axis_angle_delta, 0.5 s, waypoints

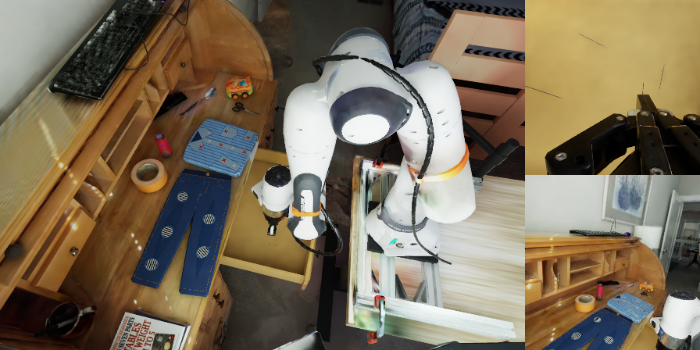R 365 36 93, 1 0 -100, -5 100 0, 1. Camera 315 458 1109, 11 -52 -85, -98 -20 0

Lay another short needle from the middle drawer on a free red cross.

position: -1.4 0.0 4.3; rotation: 0.03 1.00 0.06 1.2; gripper: 0.0
